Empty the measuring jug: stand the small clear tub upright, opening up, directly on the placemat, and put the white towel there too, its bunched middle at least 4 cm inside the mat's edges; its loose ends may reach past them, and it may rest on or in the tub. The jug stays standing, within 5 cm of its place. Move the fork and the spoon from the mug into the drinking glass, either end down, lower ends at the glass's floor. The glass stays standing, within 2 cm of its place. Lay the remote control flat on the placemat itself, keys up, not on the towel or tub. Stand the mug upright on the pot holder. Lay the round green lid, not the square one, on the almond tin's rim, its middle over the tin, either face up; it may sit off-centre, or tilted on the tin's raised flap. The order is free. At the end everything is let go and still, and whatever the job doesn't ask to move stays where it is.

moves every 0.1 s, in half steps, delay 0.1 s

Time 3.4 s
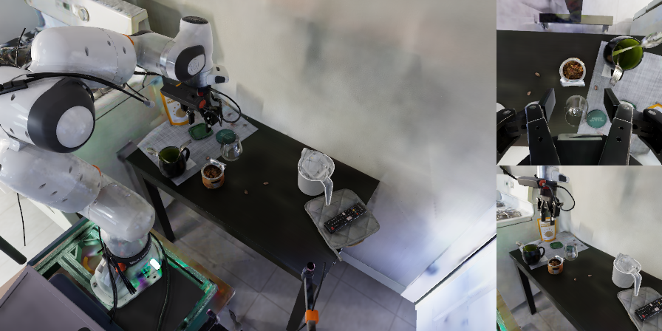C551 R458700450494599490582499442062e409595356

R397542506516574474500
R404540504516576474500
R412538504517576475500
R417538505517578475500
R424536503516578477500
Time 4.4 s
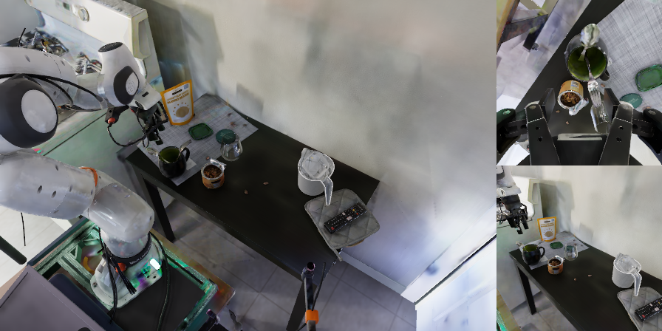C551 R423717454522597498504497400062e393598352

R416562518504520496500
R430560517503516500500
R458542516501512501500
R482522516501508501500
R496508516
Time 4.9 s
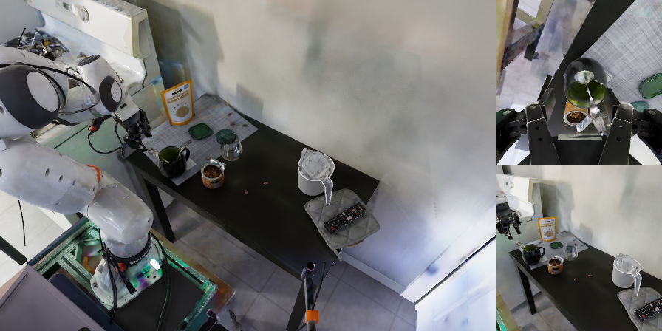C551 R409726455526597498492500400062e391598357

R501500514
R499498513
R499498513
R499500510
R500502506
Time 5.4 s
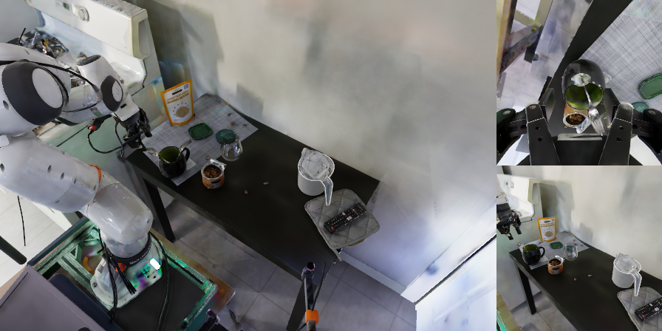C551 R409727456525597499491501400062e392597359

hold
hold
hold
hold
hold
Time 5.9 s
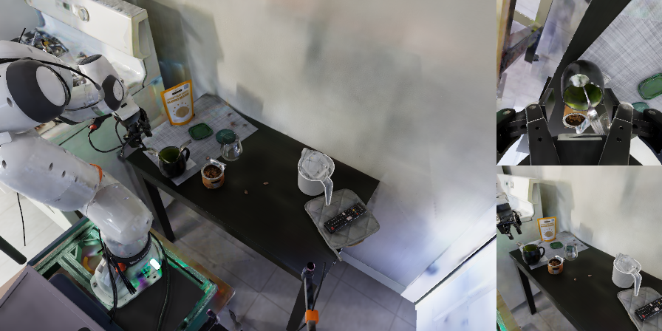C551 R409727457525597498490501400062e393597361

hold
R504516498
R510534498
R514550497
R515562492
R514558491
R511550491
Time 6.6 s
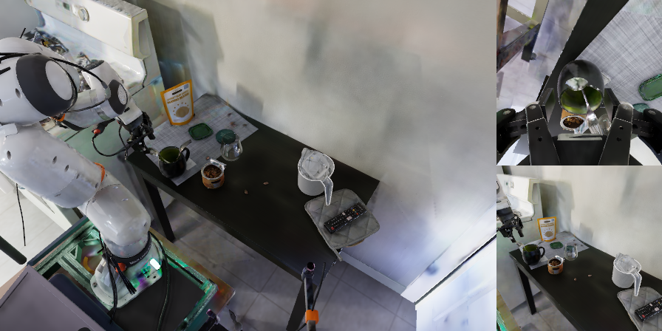C551 R411733458527596499491502400062e395597366

R507544493
R507538493
R504528493
R502520491
R501512490
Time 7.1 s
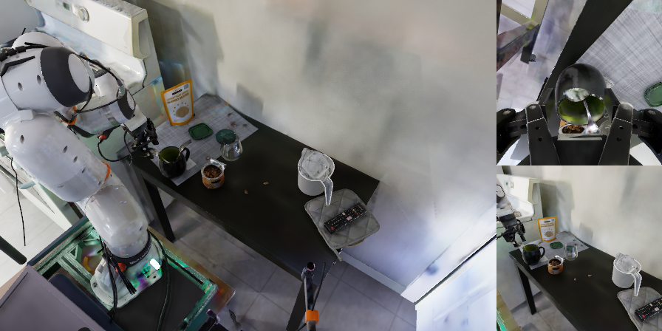C551 R413739458526597499490501400062e400596373

R501508493
R502506491499500499460
R502504491499500499460
R504504493499500499460
R503504494499500499460
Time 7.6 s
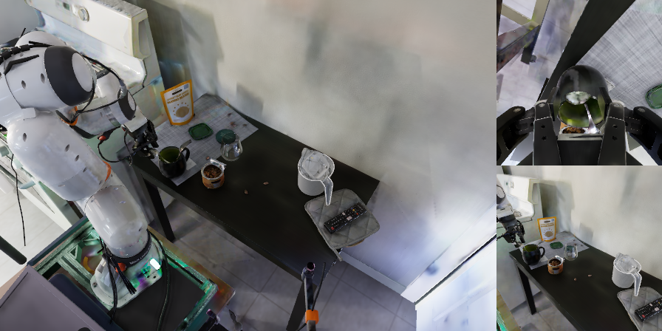C551 R412740457525597498490501400043e401596373

R501502496500500500462
R501500499500500500468
R500500500500500500468
R500500500500500500468
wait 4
R494476500
R486454501
R473410503
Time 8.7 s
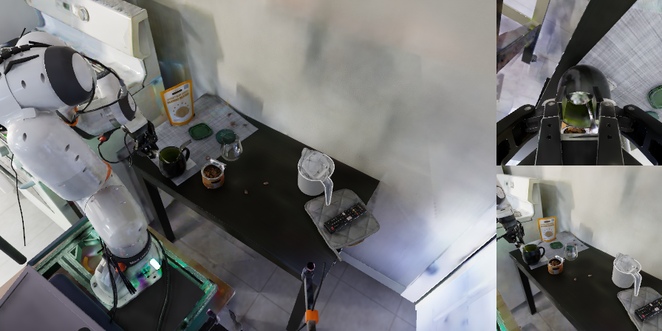C551 R412740457525597498490501401033e400596372

R465370503
R455336505
R451314504501494499490
R478310504500488503490
R506314503499482510490
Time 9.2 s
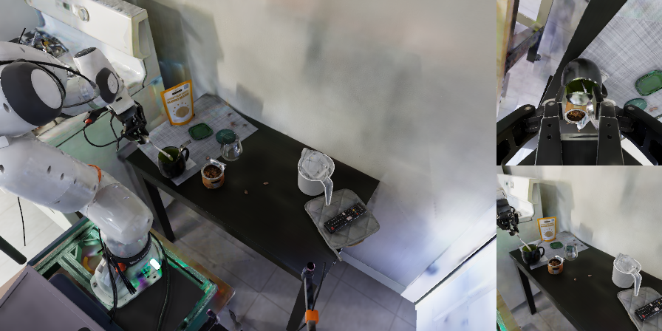C551 R407719458526596497489501401033e392598357

R557346509495476517490
R594376516493470526490
R620414523489460533490
R633440530486452539490
R642460535486450539490
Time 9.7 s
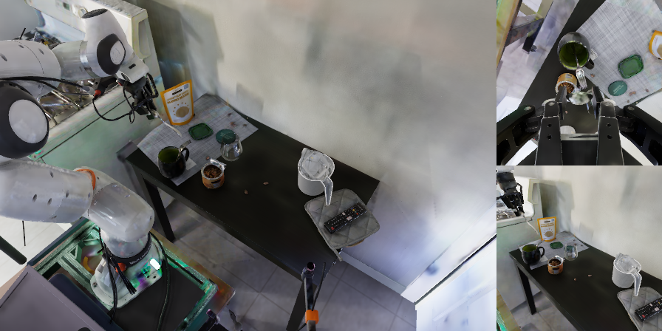C551 R423694461519598501504500400033e392599348

R646472542486450539490
R648484546485450537490
R649490550485448537490
R648502552486444539490
R648512554485442540490
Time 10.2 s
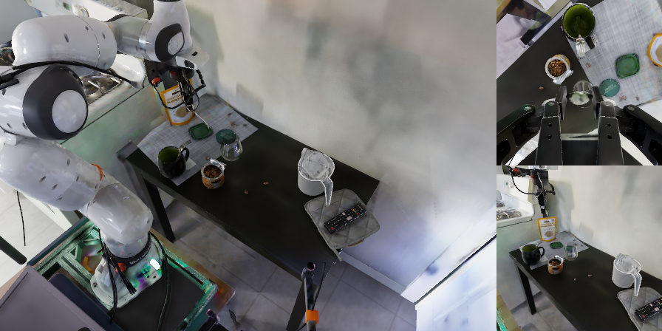C551 R452691467499600497532498405033e407595362

R635540551489452533490
R624562551490464526490
R582574540492474517490
R547574529493480513490
R518544522498484509490
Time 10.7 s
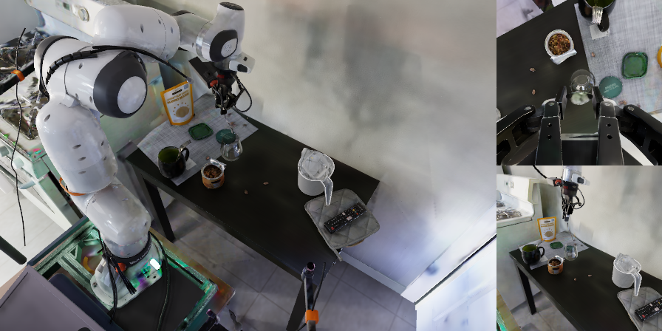C551 R476703473484598490551499414033e427598382

R506514517500488506490
R505490513501490501490
R503480511503492500490
R503478508503492500490
R500482506501492501490
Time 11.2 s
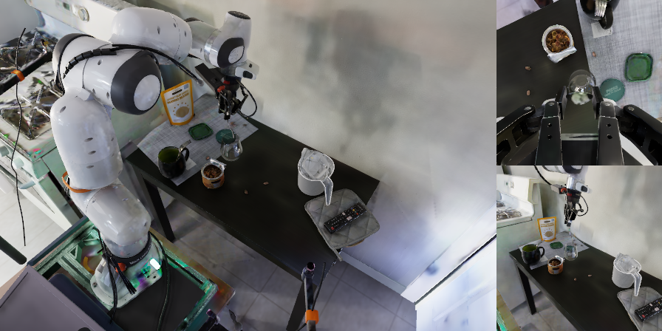C551 R478708475482598488553499415033e432600387

R499484504501492501490
R497488500
R496492496
R497496494
R497498494
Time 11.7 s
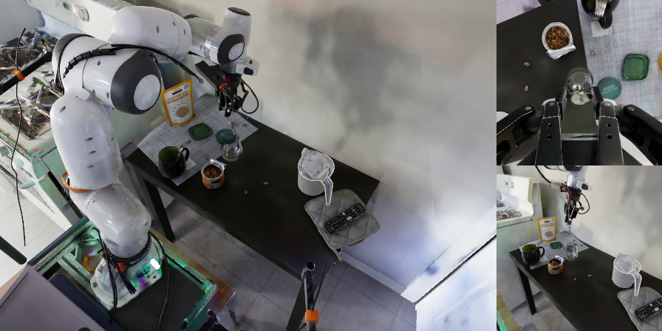C551 R478706476483598488557500418033e431600387

R497498497
hold
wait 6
R499518499
R499532499
R499552499
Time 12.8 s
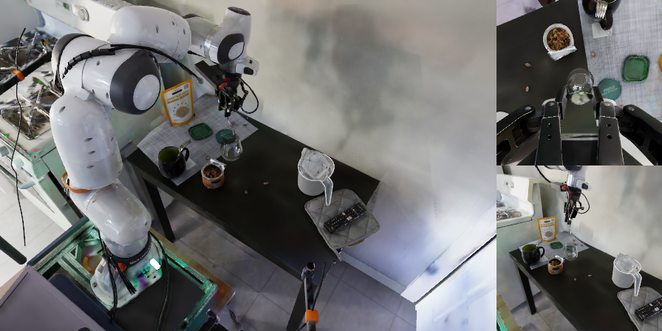C551 R478706475482598488557500418033e431600387

R499570501
R502588507
R503600508
R505600510
R506592508
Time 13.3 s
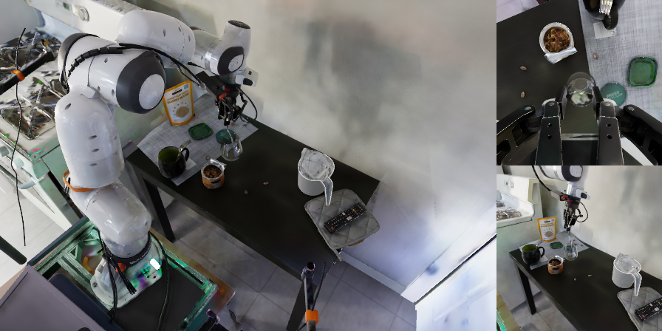C551 R477717474481597487557500418033e433601389

R506576508
R506562508
R507552507
R507540507
R507536507
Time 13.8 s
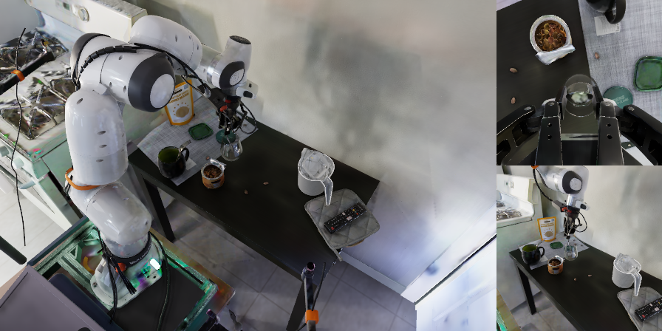C551 R477729474480597487556501417033e437604393

R507534507
R509534505
R509536505
R509536505
R509538505
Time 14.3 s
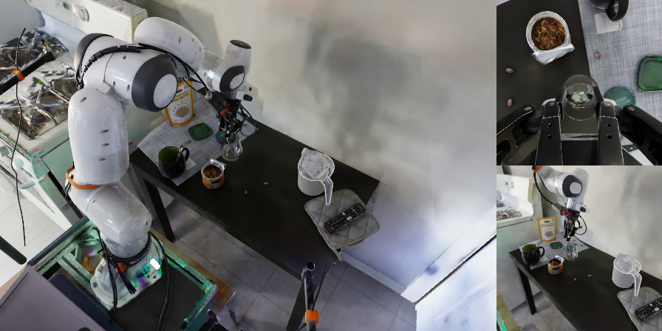C551 R477732474480597488556501417033e438604394

R509532505
R509526505
R509520505
R509518505
R506514503
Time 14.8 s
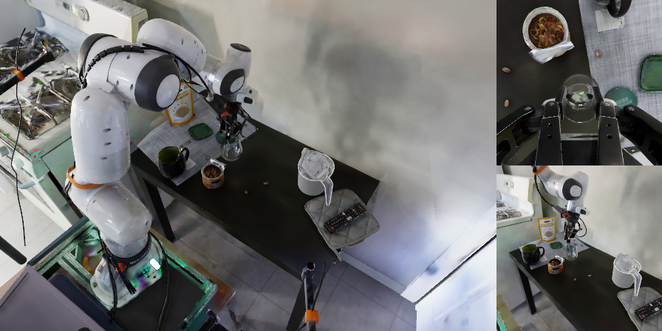C551 R477735475481597488556501417033e439605396

R503510500501500499520
R501506501500502500520
R500500500500502500520
R500498500500502500512
hold
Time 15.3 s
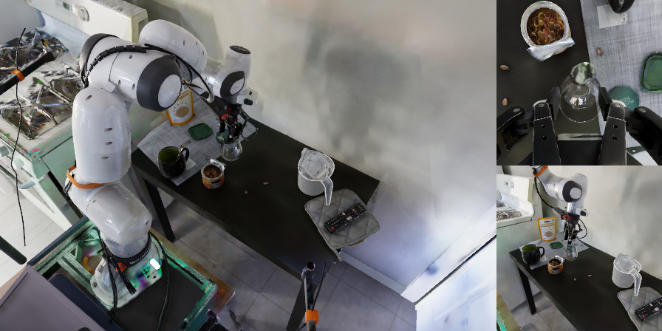C551 R478736475482598488557501418051e439606396

hold
hold
hold
hold
hold
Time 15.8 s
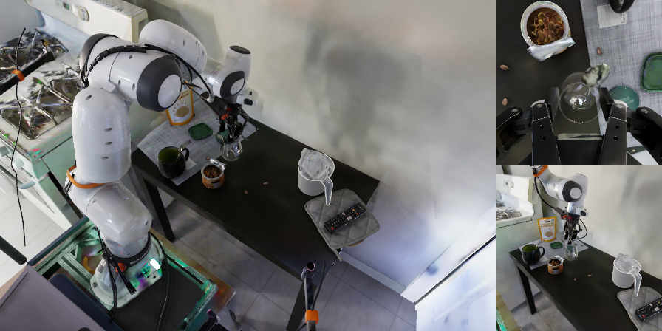C551 R478736475482598488556501417052e439606396

hold
hold
hold
hold
hold
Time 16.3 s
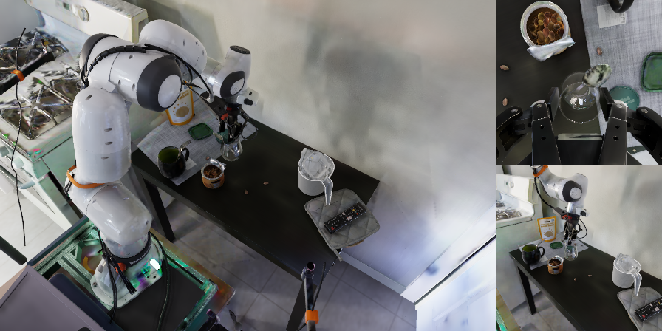C551 R478736475482598488556501417052e439606396

hold
R504472504
R507446507
R487422499499502501500
R461408489497506503500
R408428470497516506500
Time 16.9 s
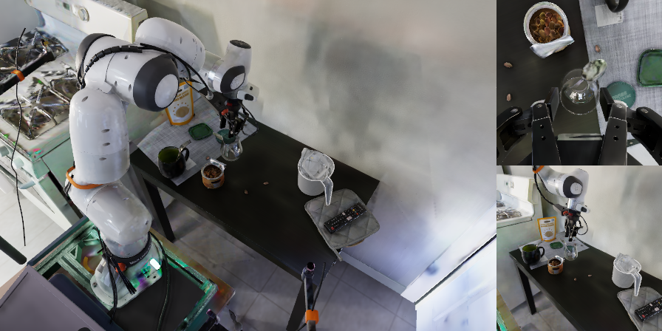C551 R478730476483598489555500417052e437604394

R361454457496524507500
R333482442495530509500
R326500433493532510500
R360514440496526507500
R396526451500518503500
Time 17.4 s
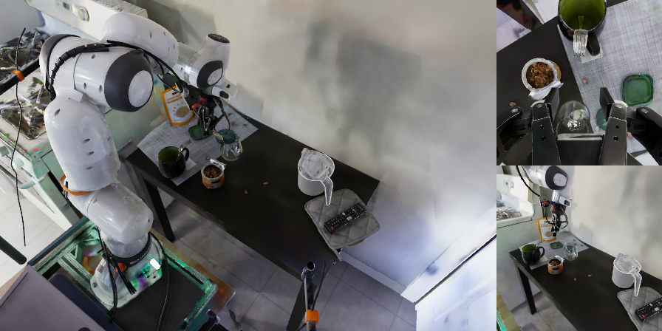C551 R455724470477597489542500409052e427598385

R441522467501510501500
R469514480501506501500
R485506492
R490500499
R492500500
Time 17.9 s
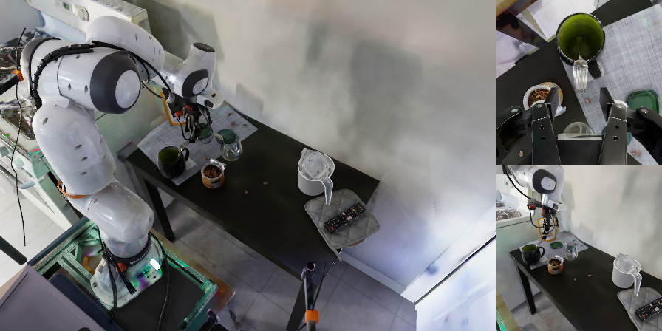C551 R446727465476596489537499407052e422597381

R492500500
R493500499
R496498499
R496498499
hold
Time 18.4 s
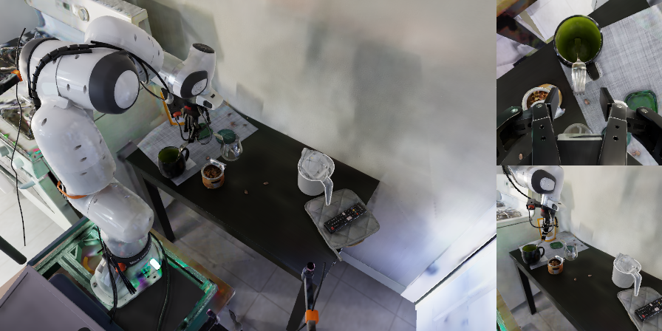C551 R445727465475596490536500407052e422597380

hold
hold
hold
hold
hold
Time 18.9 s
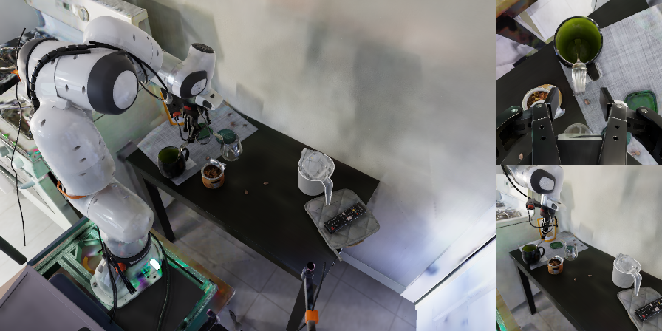C551 R445726465475596490536500407052e422596380

hold
R497520500
R494538497
R490554496
R487564496
R487560499
R487552502
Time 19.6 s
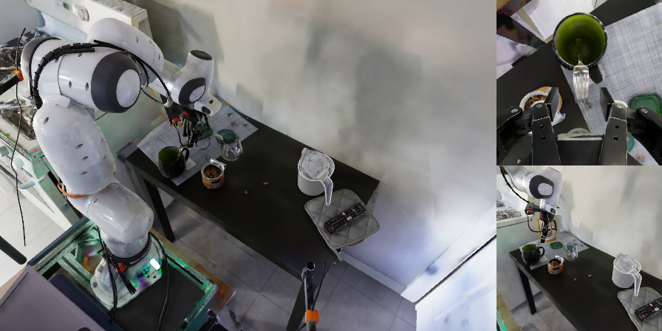C551 R443732463476597491536500407052e422597382

R489544503
R490538505
R492528506
R495520506
R495514506
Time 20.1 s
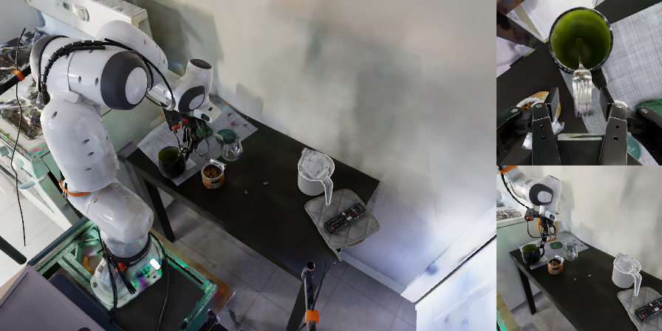C551 R442739463476597491536500407052e425598385

R495510506
R495508506501496501460
R495508506501496501460
R495508506501496501460
R496506504500498500462
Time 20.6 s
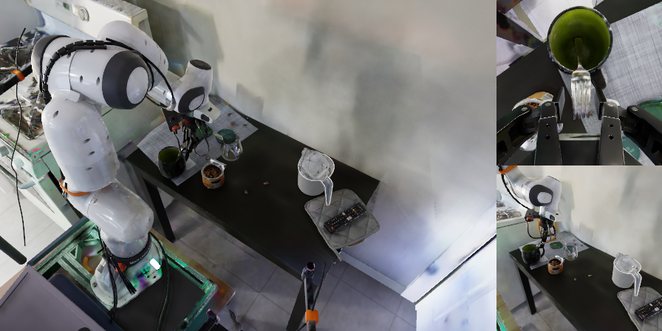C551 R442739463475597491536500407034e425598385

R500504503500498500472
R501502501500500500479
R501502501500500500479
R501502501500500500479
hold
hold
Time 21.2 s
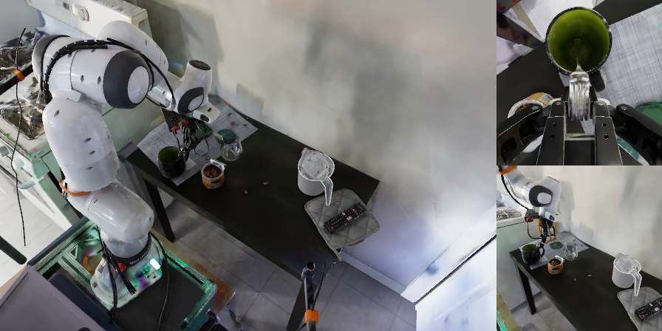C551 R441740463475597491537501407021e425598386

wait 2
R507480504
R514458505
R526416510
R536378511
R544340511
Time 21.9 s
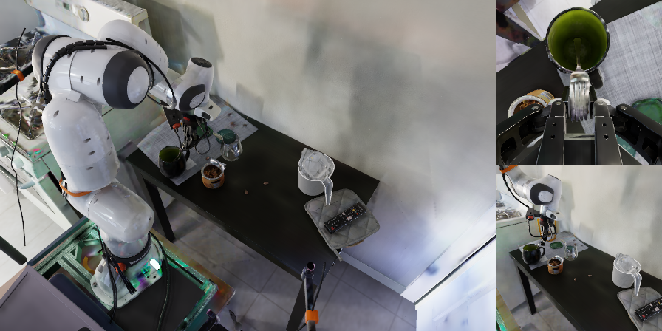C551 R443736465475596491537501407021e424598385

R547318508
R555318499497506494490
R562326492495512493490
R563358484489532485490
R561386480483554477490
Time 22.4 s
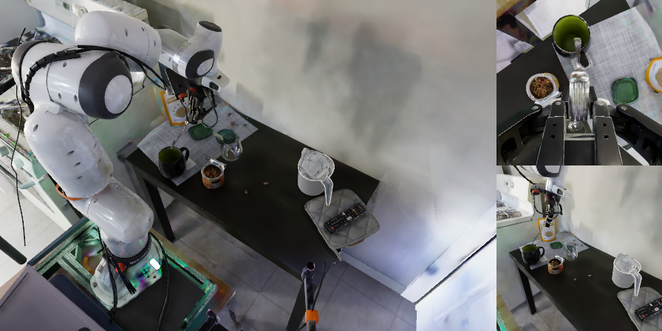C551 R453706470475597495532503405021e420596376

R559404480479568473490
R559408480479574470490
R564398483479576470490
R570390483480578468490
R571388484480578468490
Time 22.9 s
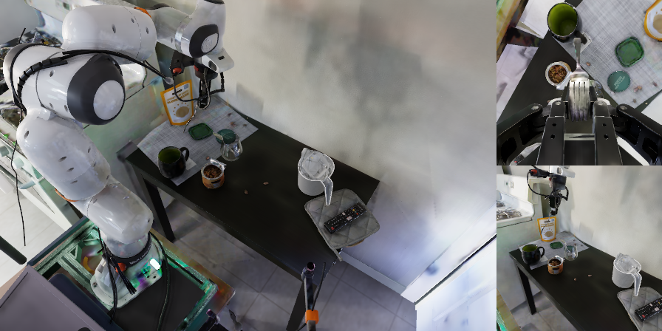C551 R462692471486599495494494400021e418595373

R571392484480580468490
R566408484480580468490
R562426486480580468490
R553450489480580468490
R549466491480582468490
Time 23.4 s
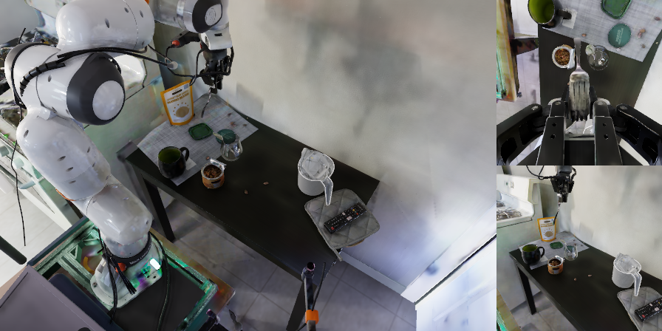C551 R474677471499600491448491415021e419595374

R556514492479580470490
R565552494480576471490
R556594492483566474490
R545620495486558477490
R531612496489546479490
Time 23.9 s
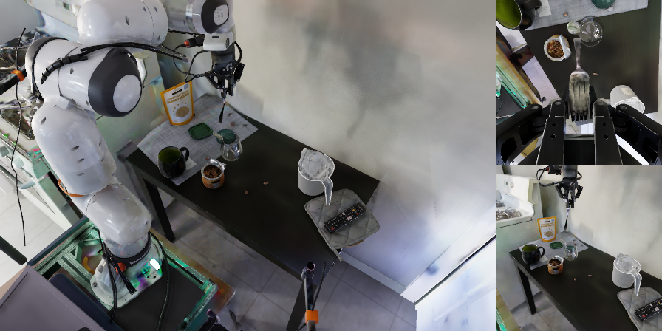C551 R482686471507598479416495446021e424597381

R518596492492536482490
R511550491495522485490
R507512490498514487490
R507486490500508489490
R508476488500506489490
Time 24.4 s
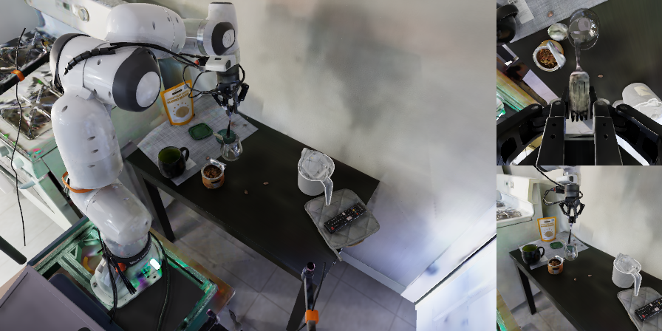C551 R484704472507596474408496460021e430600388

R508476488500506489490
R507476487500506489490
R505478488500504492490
R502484486500502494490
R501492487
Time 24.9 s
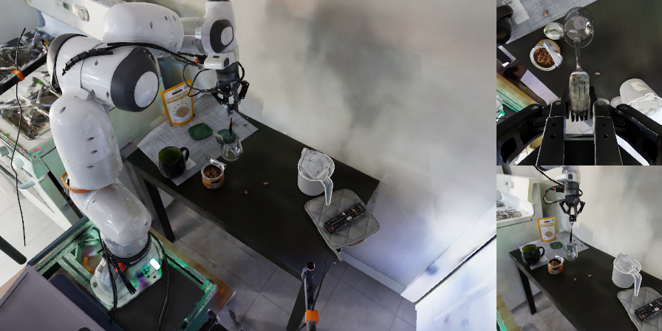C551 R485701472511596474407500462021e430600387

R500498489
R498502493
R497504497
R500502500
hold
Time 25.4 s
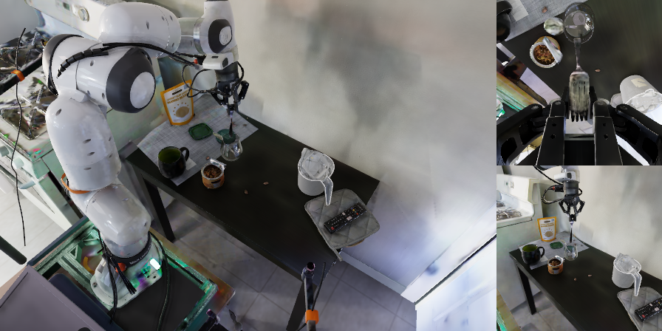C551 R485701470512596474407501462021e429599386

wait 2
R499514501
R494530500
R494550500
R494566503500500500490
R499582507
R500592511
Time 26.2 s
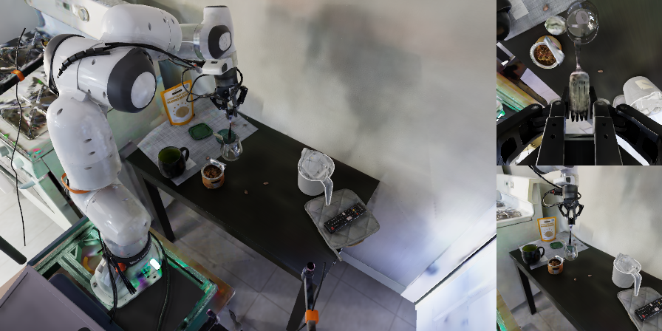C551 R484706469511596473407500462021e429599386

R502594513
R502586513
R503570511
R503558511
R505548510
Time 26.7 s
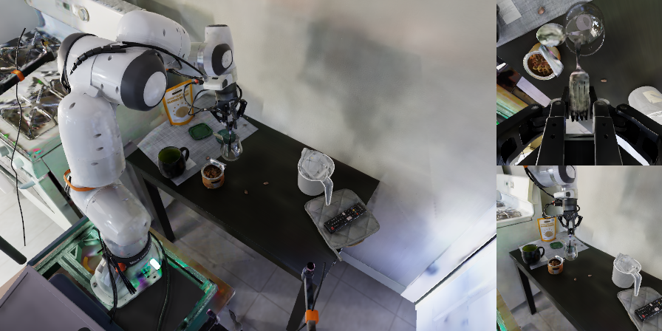C551 R484720469511595472407500462021e433602390

R505536510
R506532508
R507530510
R507530510
R506532508
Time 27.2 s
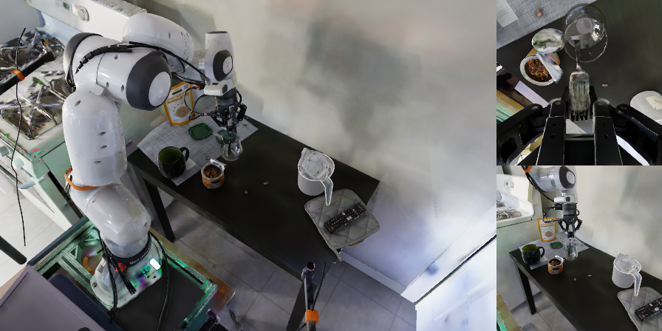C551 R483725469511595472407500462021e435603392

R506532508
R506532508
R506528508
R506522508
R506516508
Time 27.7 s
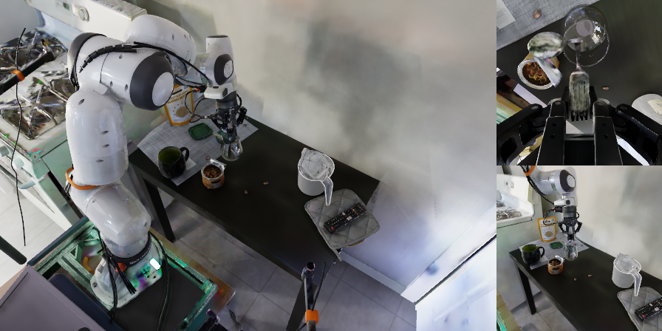C551 R483728469511595472407500462021e436603393

R506514508
R506512508
R505510507503502500525
R503508506500500500525
R500504503500500500525
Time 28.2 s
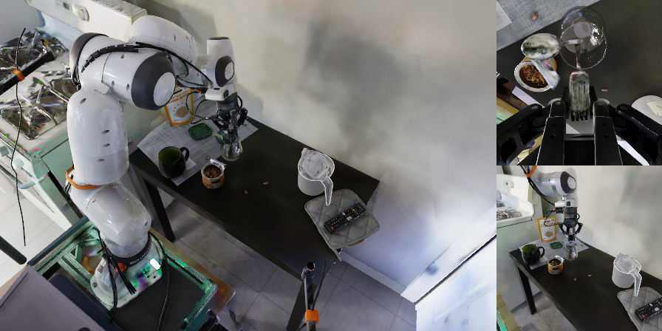C551 R484730470511596473407500463026e436604394

R500500503500500500516
R500498503500500500506
hold
hold
hold
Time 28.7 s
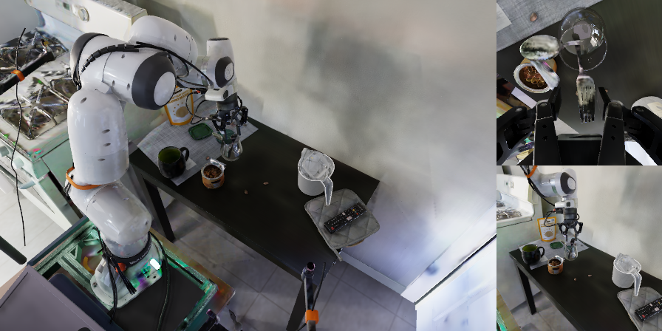C551 R484730470511596473407501463046e436604395

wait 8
R497474506
R493448513
R482434538500494503500
R466428558502490504500
R451458577508466512500
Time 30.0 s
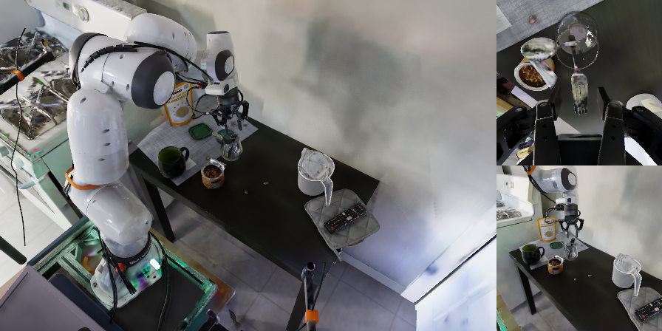C551 R485725474513596474407502462046e436604395

R442488587512444519500
R437524602514430523537
R434550619517422526537
R439574620518420528533
R444588614520418529524
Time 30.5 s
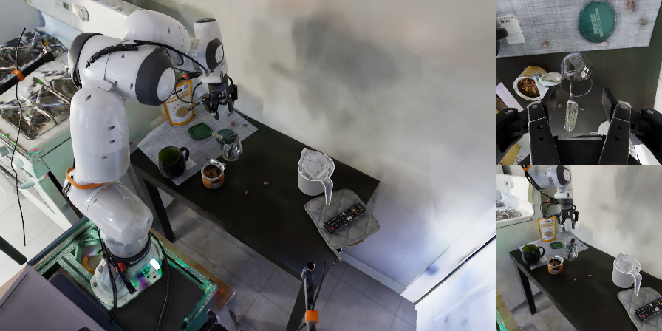C551 R475724491513598485427499432063e436606399

R455614600517430526515
R460632588515442522506
R469650569512454519500
R477660558511460515500
R486642542509468511500
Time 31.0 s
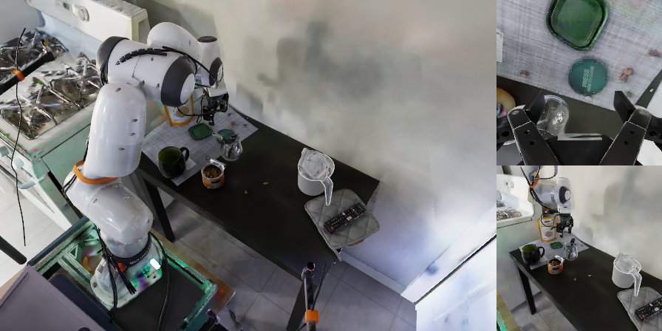C551 R467746505503600497458498409083e443617410

R494622530507474507500
R501574523506482503500
R505534518504488501500
R506504517506490500500
R505490515504492498500
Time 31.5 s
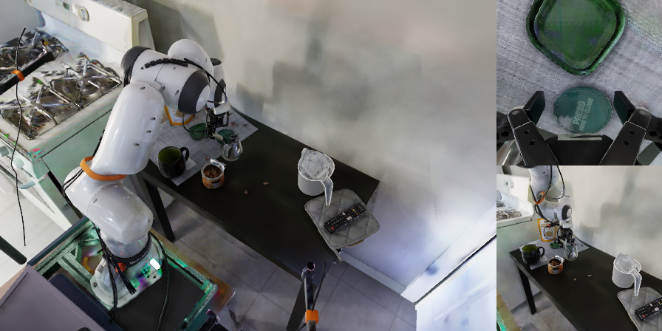C551 R465766508499600499468498405083e449628418

R503490511504494498500
R502492507503494500500
R502494504
R501496501
hold
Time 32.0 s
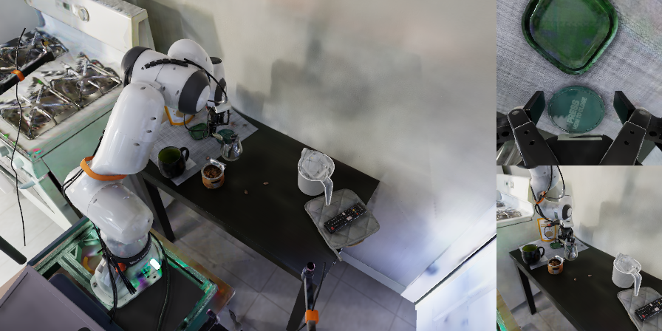C551 R466765510499600500470500405083e449628418

hold
R500498497
R500498497
R500498497
R500498497
R500498497
R500498497
R498498496
R497498497
R497498497
R497498497
R497500497
R498500496
R497500497
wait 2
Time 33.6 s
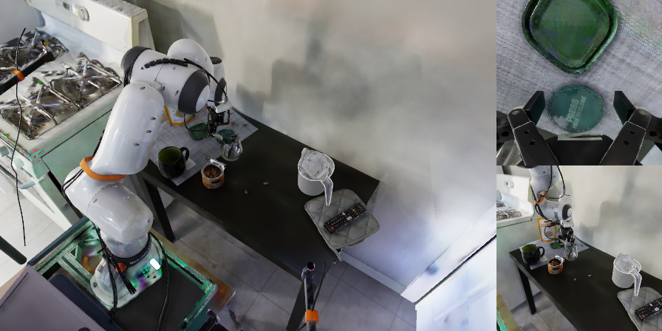C551 R466765510499600500471500404083e449628418

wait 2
R500506500
R500512500
R500516500
R501520501
R501526501
R502526504
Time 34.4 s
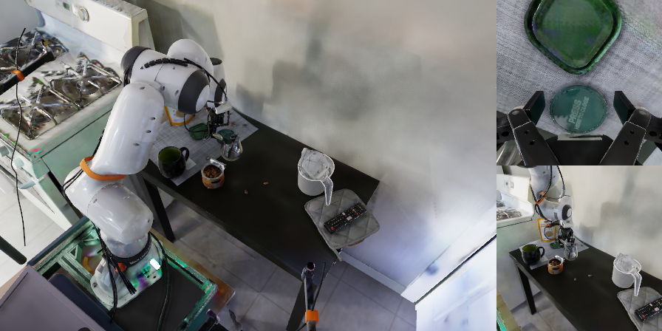C551 R466765509499600500470500404083e449628418

R500528506
R499528510
R500530511
R500530511
R500530511
